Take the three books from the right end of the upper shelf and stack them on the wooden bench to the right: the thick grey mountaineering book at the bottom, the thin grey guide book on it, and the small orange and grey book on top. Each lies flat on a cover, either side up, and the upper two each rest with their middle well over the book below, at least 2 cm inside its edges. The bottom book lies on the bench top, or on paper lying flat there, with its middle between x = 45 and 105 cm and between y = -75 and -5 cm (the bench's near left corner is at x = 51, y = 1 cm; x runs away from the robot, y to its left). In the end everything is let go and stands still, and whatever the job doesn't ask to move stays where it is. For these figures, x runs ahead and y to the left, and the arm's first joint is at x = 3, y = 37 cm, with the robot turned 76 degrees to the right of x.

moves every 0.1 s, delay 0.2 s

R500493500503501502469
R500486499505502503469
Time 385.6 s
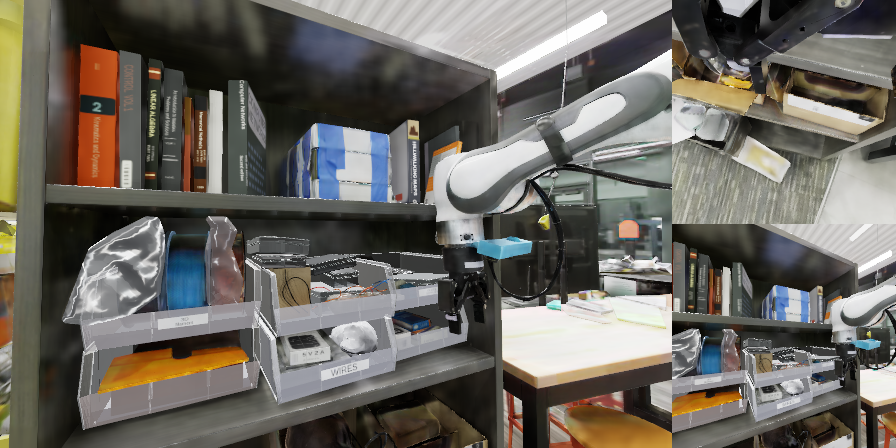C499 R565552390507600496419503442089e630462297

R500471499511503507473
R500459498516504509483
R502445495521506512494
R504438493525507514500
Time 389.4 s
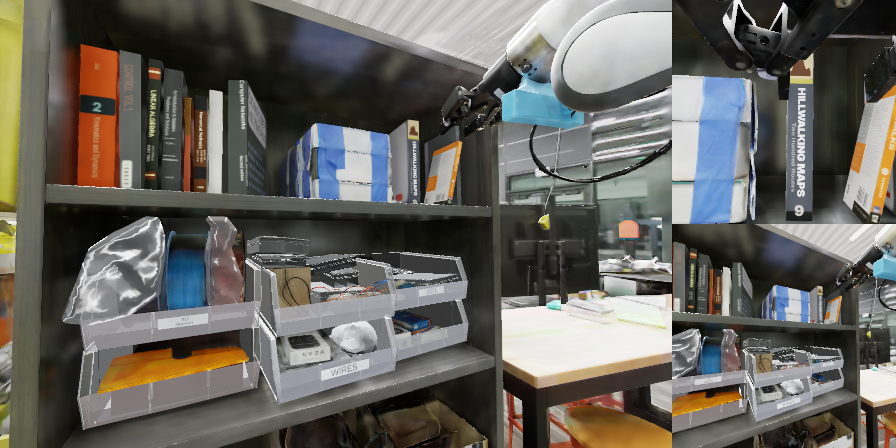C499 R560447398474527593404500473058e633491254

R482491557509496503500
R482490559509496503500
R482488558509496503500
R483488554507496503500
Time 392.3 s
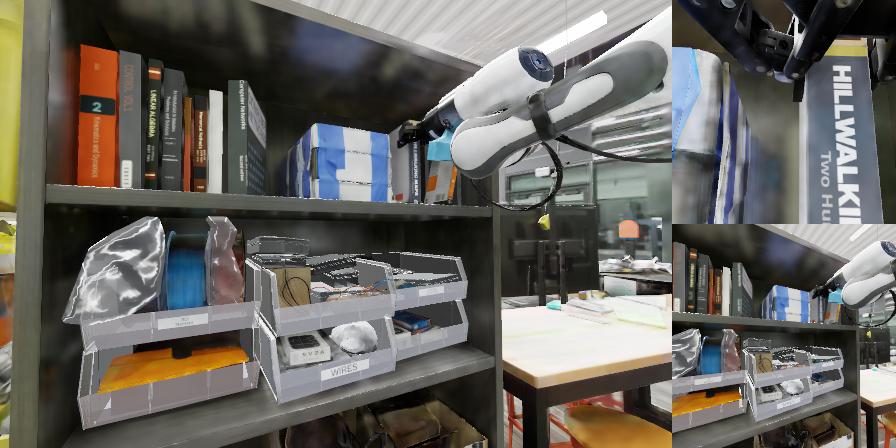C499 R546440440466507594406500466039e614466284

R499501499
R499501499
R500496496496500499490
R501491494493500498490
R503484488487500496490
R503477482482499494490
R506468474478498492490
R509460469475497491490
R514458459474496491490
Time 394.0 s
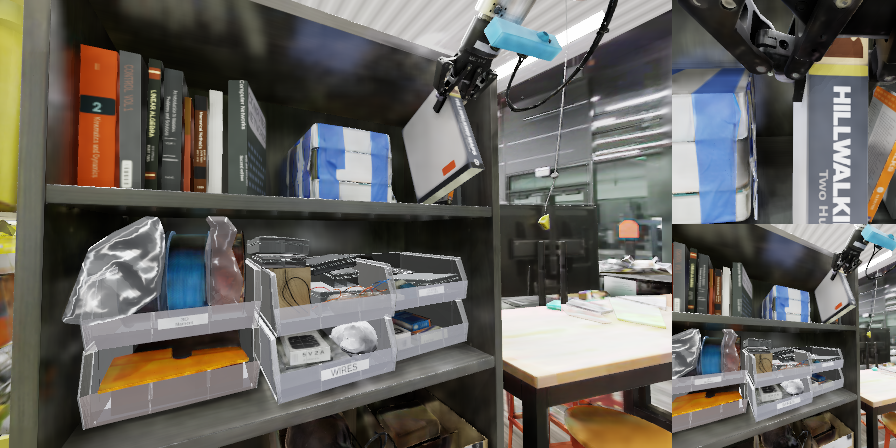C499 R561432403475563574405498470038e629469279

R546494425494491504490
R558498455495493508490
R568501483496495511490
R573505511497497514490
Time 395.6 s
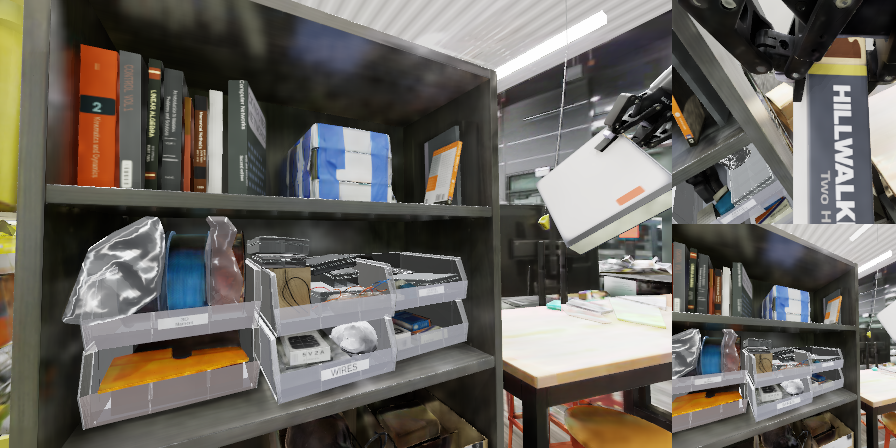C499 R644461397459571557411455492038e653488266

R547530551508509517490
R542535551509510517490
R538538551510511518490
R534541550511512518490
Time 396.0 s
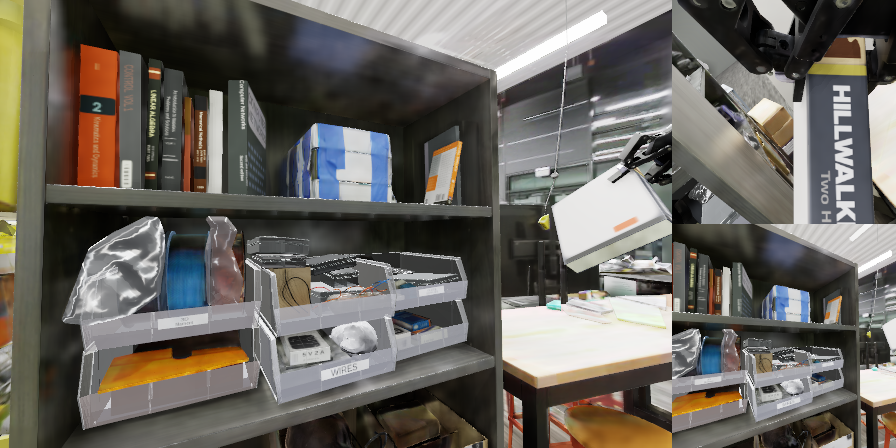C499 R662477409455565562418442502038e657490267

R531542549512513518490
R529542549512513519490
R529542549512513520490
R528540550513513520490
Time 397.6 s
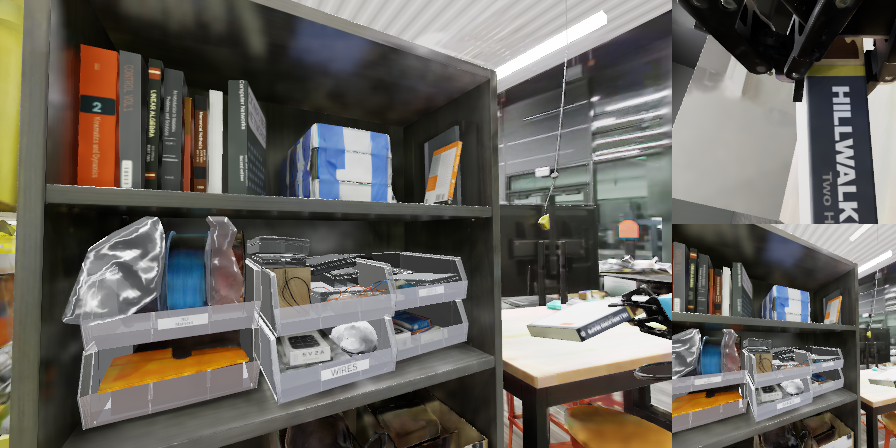C499 R703562455472529592474406522038e690519290

R528553551520506520490
R526546547519506518490e503581543
R523539543518505516490
R518520535516503512490
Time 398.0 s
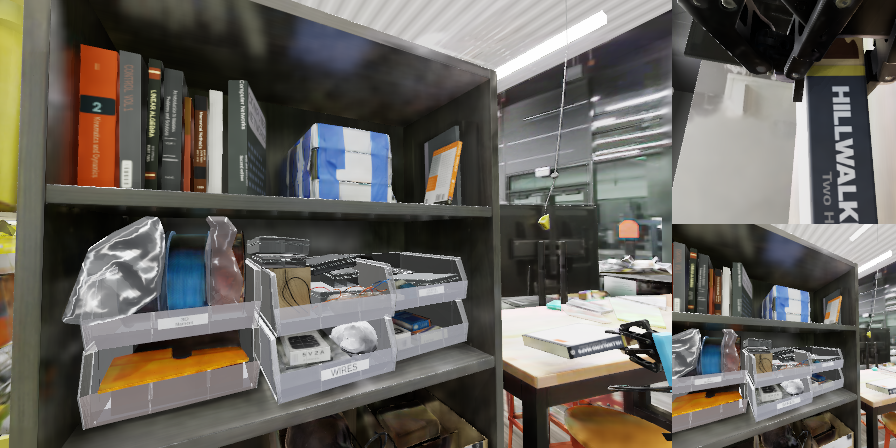C499 R709586466474516595491401514038e696545299

R515504529514501509490
R509487522513500507490
R504476516512499505490
R500472512511498504490
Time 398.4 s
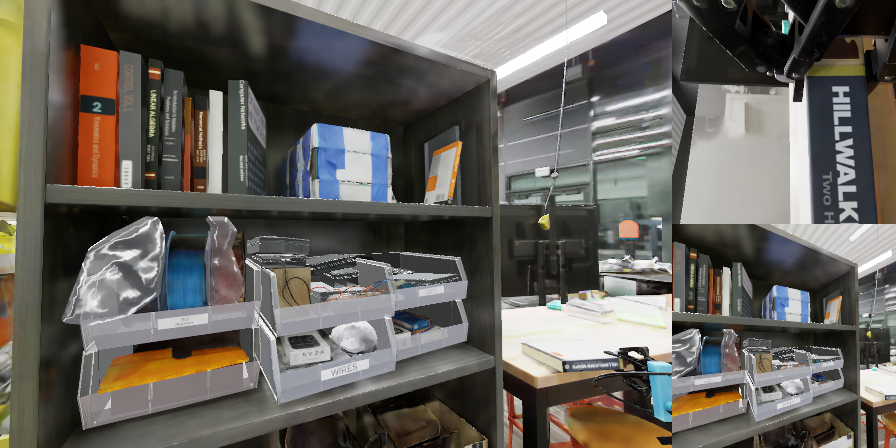C499 R714602473478508597500400508038e697556309

R497471510510498503490
R496471509510498503490
R496471509510498503490
R496474508508498503490
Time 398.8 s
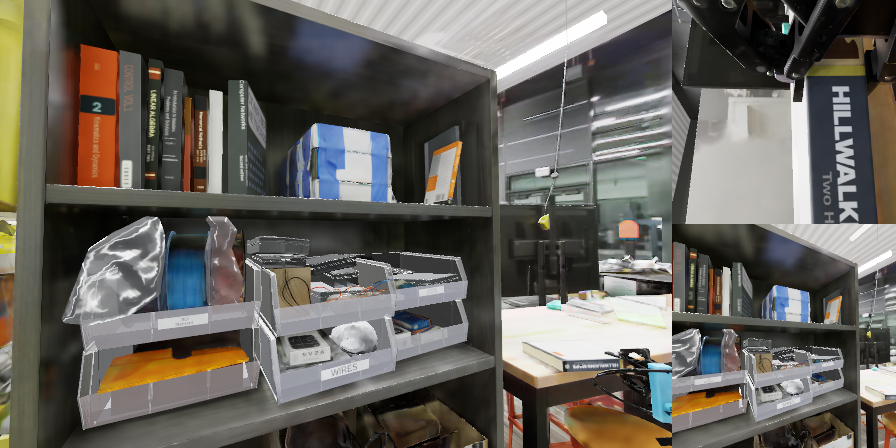C499 R716603475479505598502400506038e697557311

R496481507506499503490
R495492504503499503490
R495500503
R495505501
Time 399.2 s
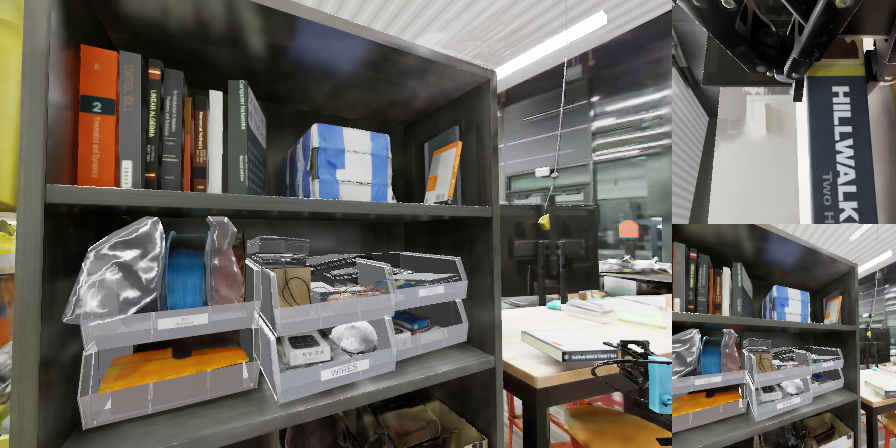C499 R716595477477498597503400499038e697556311

R496506500
R496506500
R497506499
R497505500
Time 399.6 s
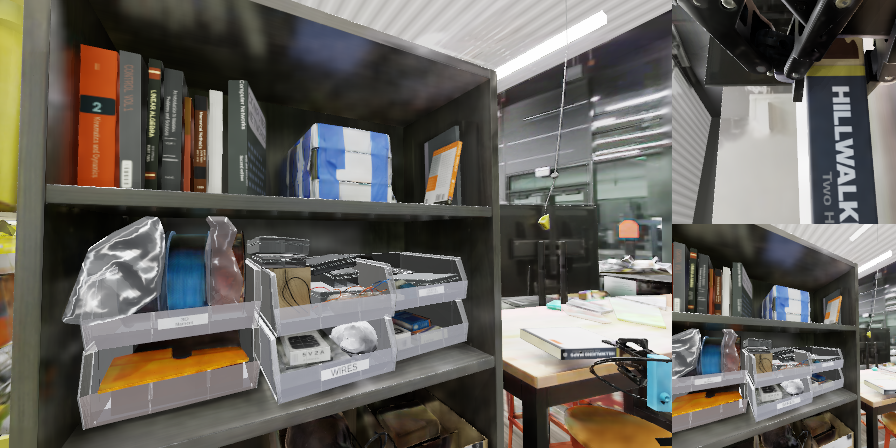C499 R716595477477497597504400498038e697556312

R497503500
R498502500
R498501501
R498501501
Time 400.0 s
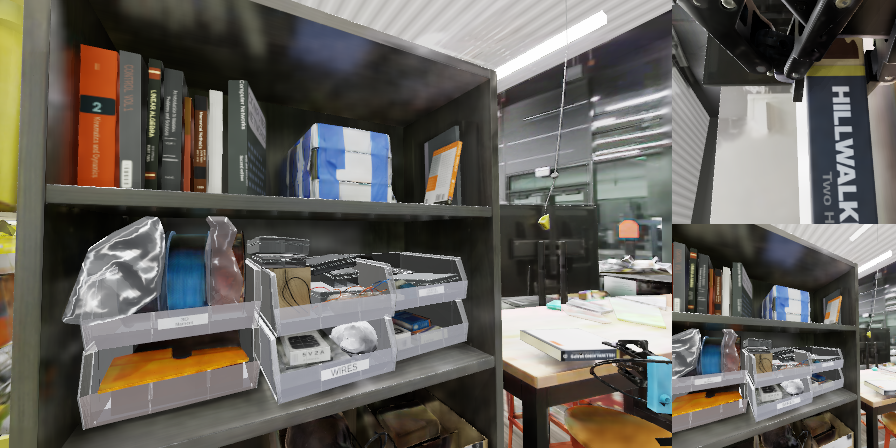C499 R716596477477498597504400499038e697556312

R498501501
R497501501
R498501501
R498501501
R498502501
R498502500
R498502500
R497505502501497501490
R497509503500494501490
R498516506500490501490
R500522508498487499490e504476533
R503524508497487497490e504472539
R509521508496487494490
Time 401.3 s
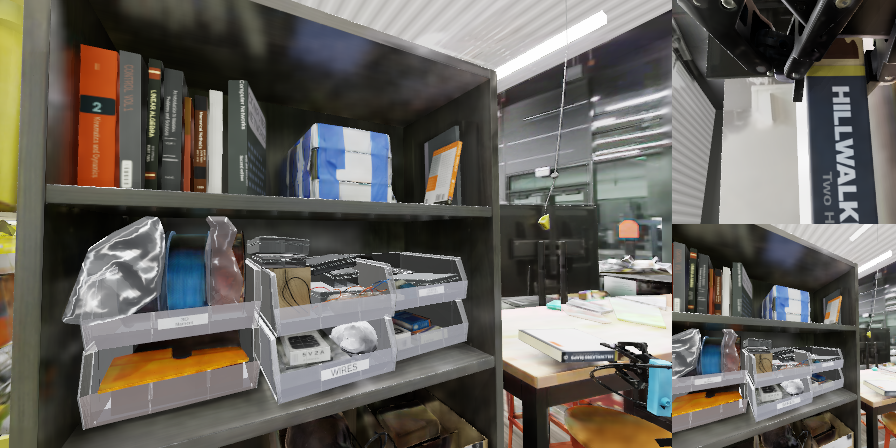C499 R713598478471494596508400496038e697557314

R522507505496492491490
R529501504495496489461
R528500504492499488461e505459524
R528500504491500488461e505458521
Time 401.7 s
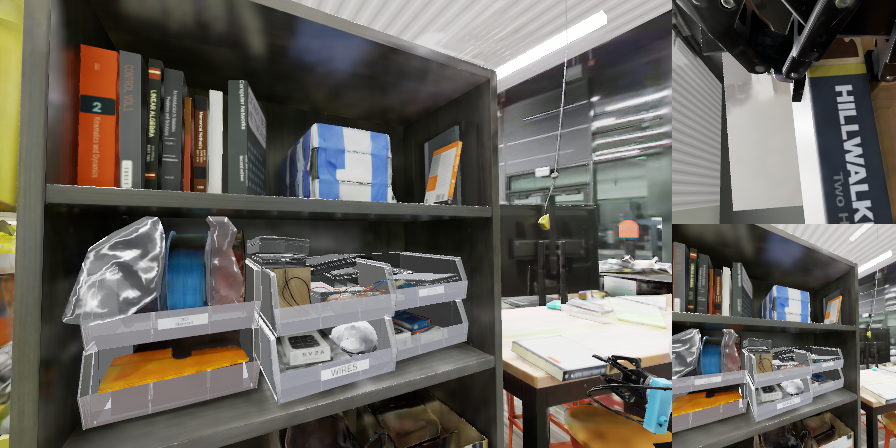C499 R708607479460487591514401492040e696559322

R528500504490501487490
R527501505489501486490
R527501505489501485490
R527501505489501485490
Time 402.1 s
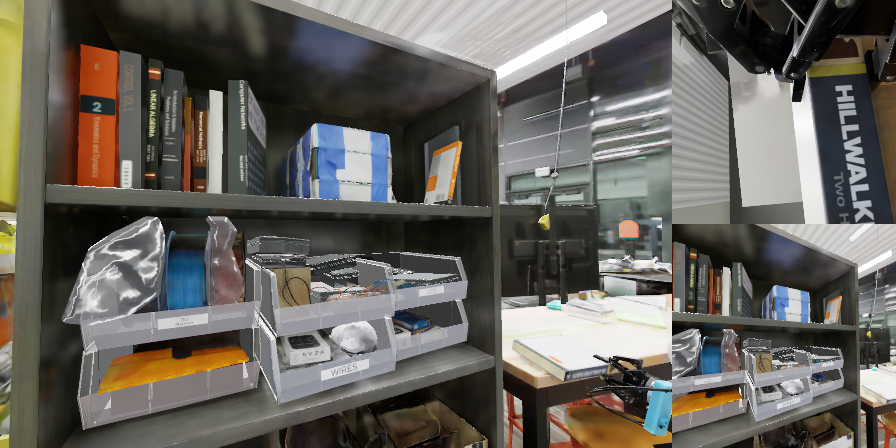C499 R708607479459484590517402490040e696559323

R527501505489501485490
R527501505489501485490
R527501505489501485490
R527501505489501485490
R527501505489501485490
R527501505489501485490
R527501505489501485490
R500500500500500500490
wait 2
R501501501498499496490
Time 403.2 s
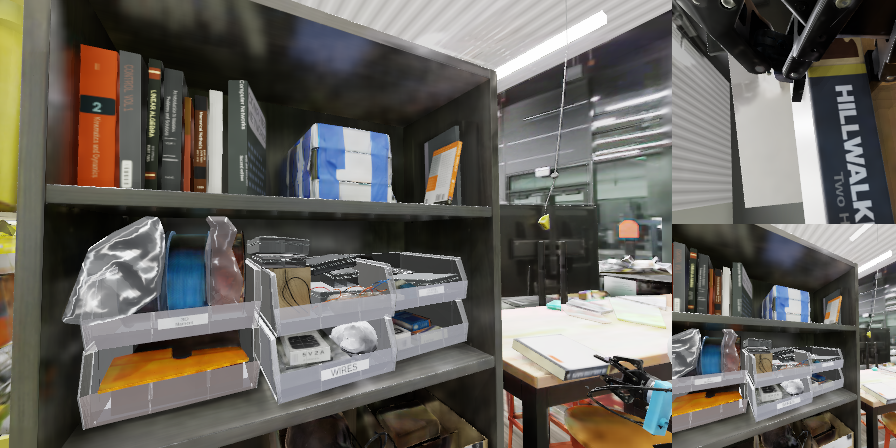C499 R708607479460483590518402490040e696559323

R501501501498499495490
R501501501497499495490e501496500
R501501501497499495490e501496500
R501501501497499495490
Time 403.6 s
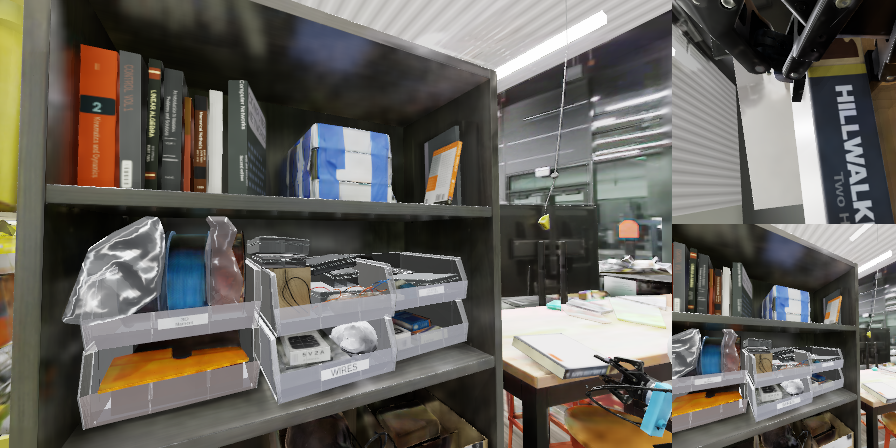C499 R708606478461479590522403487040e696560323

R502501502497499496490
R502501502497500496490
R503501502497500497490
R503500502497500497490
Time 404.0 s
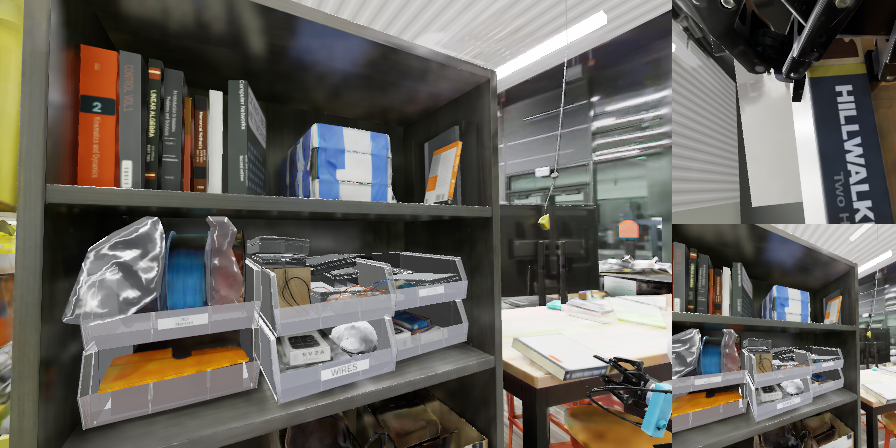C499 R707607478460480589520403487040e696560323

R503500502497500497490
R503499502495500495490
R503497502494500493490
R503494502492501491490
R504492502490501488490e507454505
R504490501489501486490e508444507
R504488501488500484490
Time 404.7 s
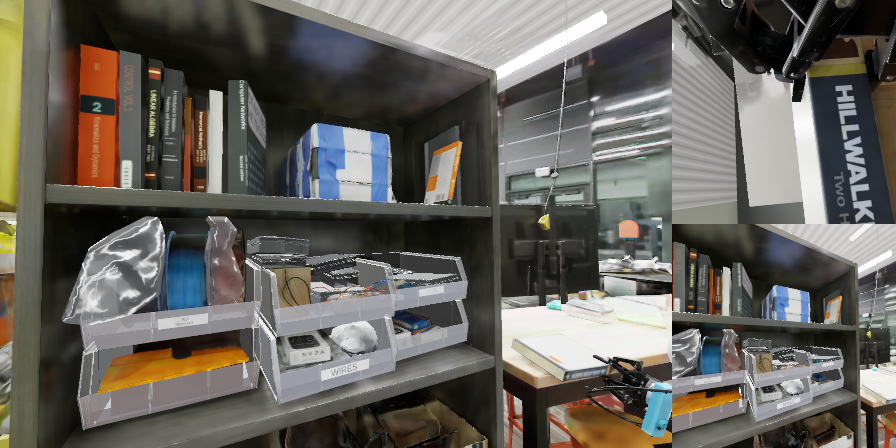C499 R707607478460482590518402488040e696559323

R505487501488500484490
R506487500489500484490
R507491499492500486490
R508494499495500488490e501460511
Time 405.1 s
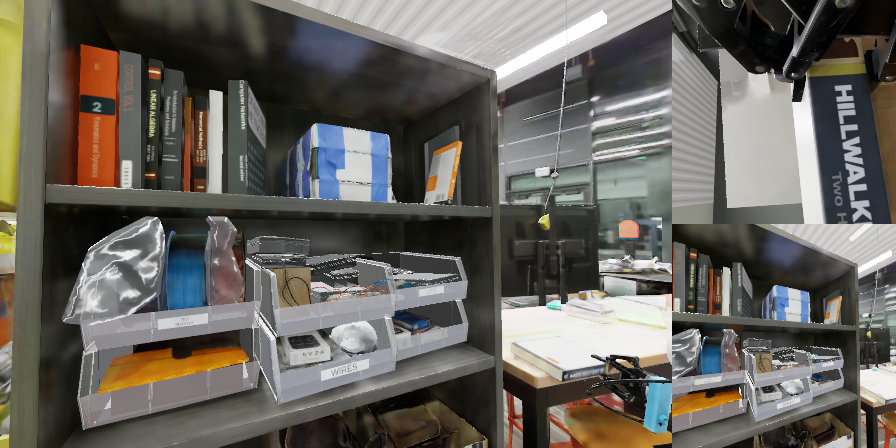C499 R707607479460491591511401496039e698551324

R508495498496500490490e500465511
R508495498497500491490
R508495498497499491490
R509495498498499491490
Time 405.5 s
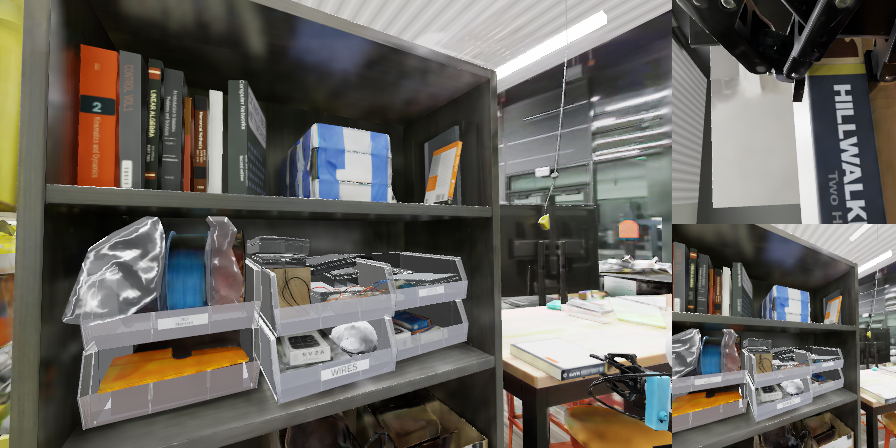C499 R706607479460496591508400499039e698546325

R509495498498499491490
R509495498498499491490
R509495498498499491490
R509495498498499491490
R509495498498499491490
R509495498498499491490
R509495498498499491490
R509495498498499491490
R509495498498499491490
R509495498498499491490
R506498498498499491516
R504500499498499491516
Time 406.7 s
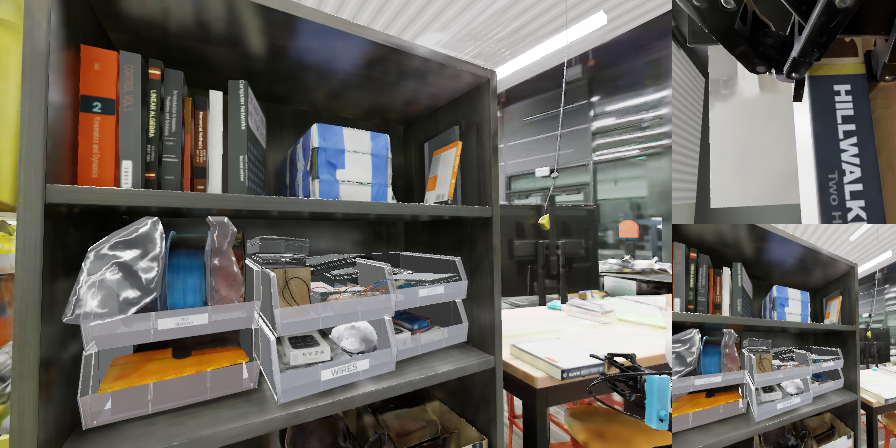C499 R706607479460497591508400500038e698545326

R508500489498499491516
R514502480497500490510
R525502461497500489500e502465482
R536499444496501489500e502460470
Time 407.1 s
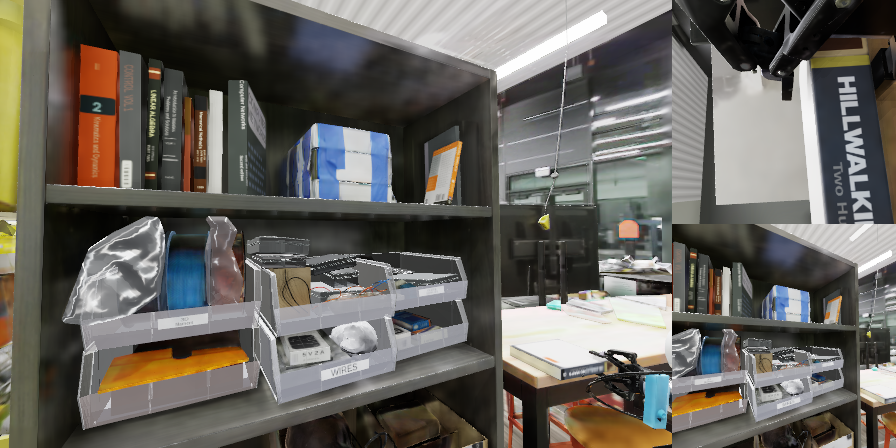C499 R705606479459495591510400499054e698545325

R537479436495500485500
R532459434494500482500
R516438442493498479500
R505420449493496476500
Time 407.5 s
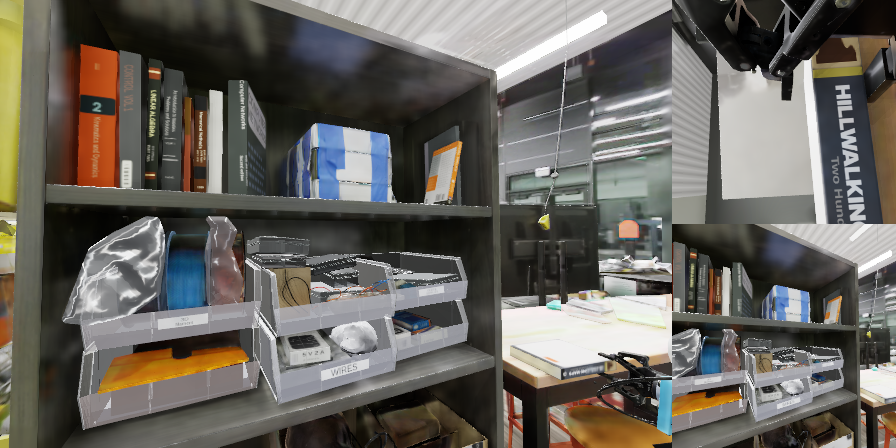C499 R707603471457493590509400497054e698540320

R496410455493495475500
R491411458491495475500
R487417457490496475500e455396465
R483428456489497475500e448402466
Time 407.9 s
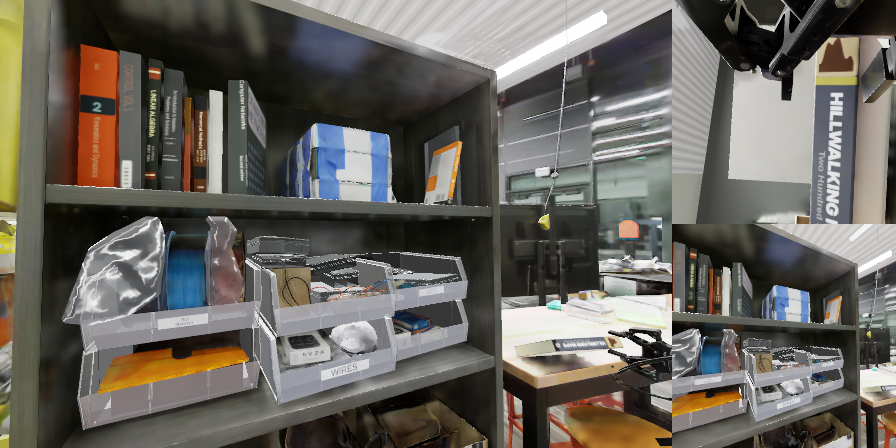C499 R704579462452497588497400495054e696522309

R477443453490498474500
R473454452491499473500
R468463452492500472500
R464469453494501472500
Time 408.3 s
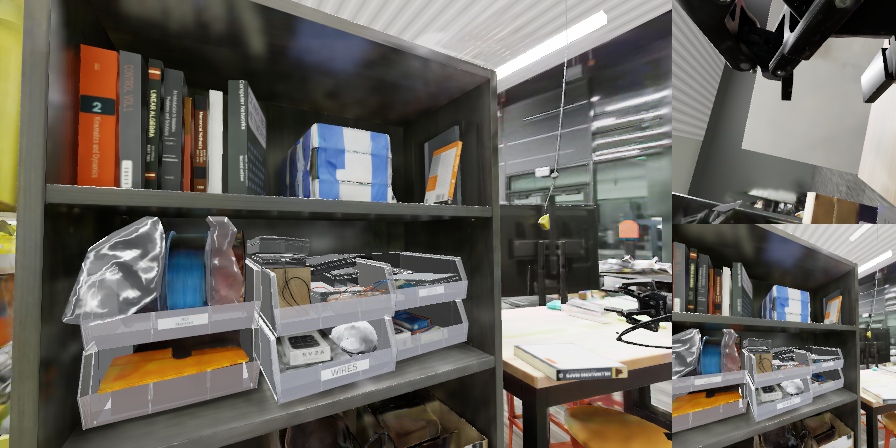C499 R694547455446503584480402491054e685500299

R459476453496502471500
R456482455497503471500
R455487457499504471500
R457489461501505471500e435487451
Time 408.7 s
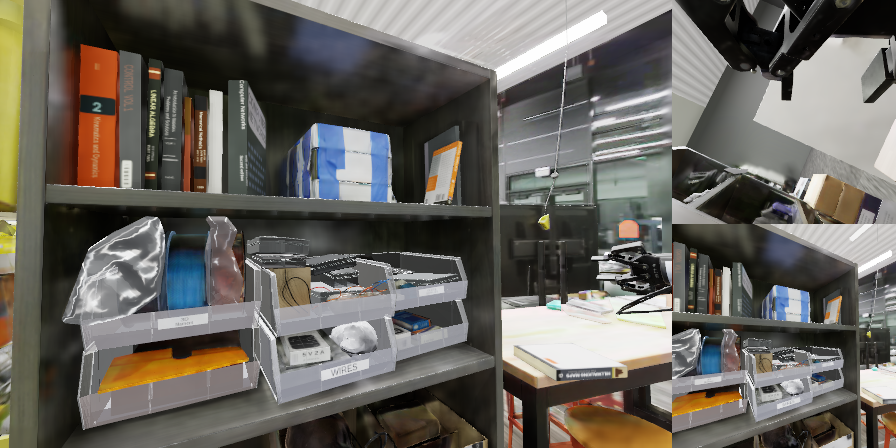C499 R677524444443511581461409485054e668486286

R458489463503505472500
R458485464504505473500
R457481464506504473500
R457479464506504474500
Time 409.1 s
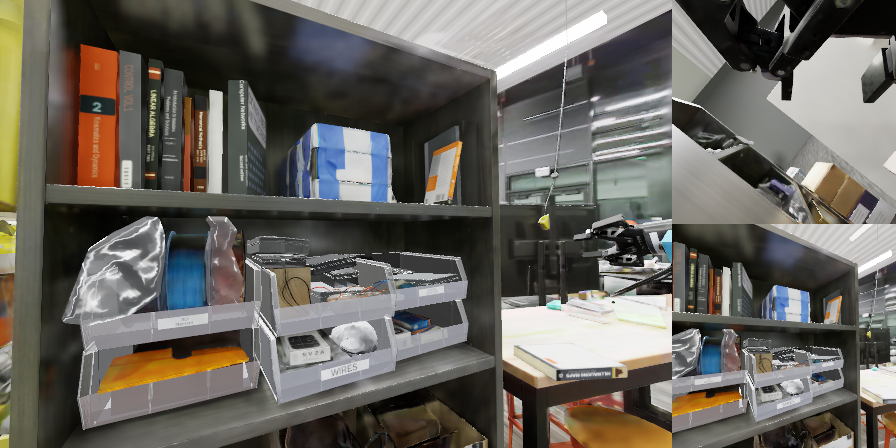C499 R659511435444520581443420481054e651481273

R457478466506505476500
R457477469506506477500
R456477474507508478500
R456477478508509478500
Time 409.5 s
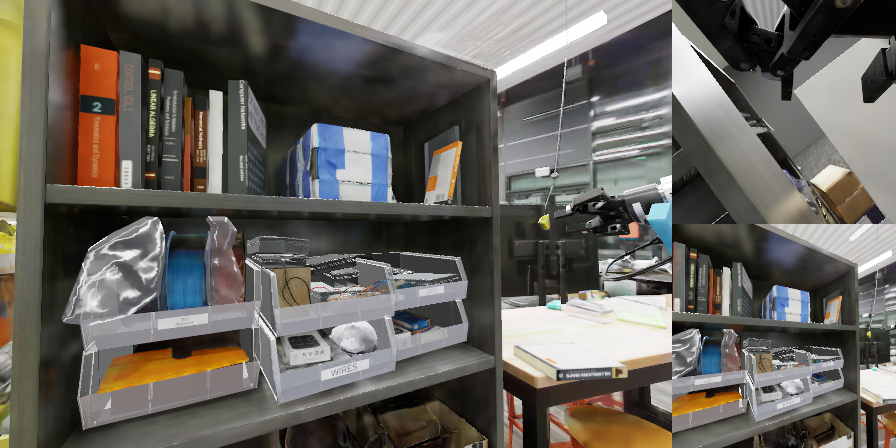C499 R639495424447524581427439470054e637487259

R455477483510511479500
R456476488511512480500
R456474493512514481500
R456472497513515483500
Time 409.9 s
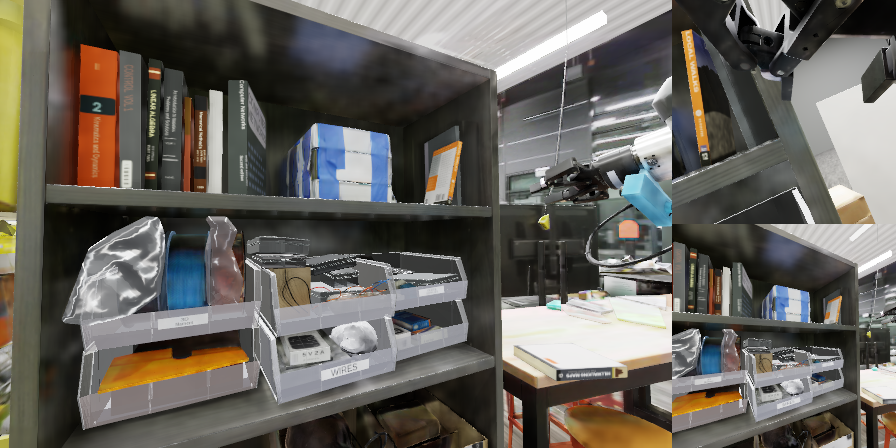C499 R615477413454524586414462465054e625498248

R455471503514516484500
R454469508515517485500
R457469517515517486500
R460468525515517488500
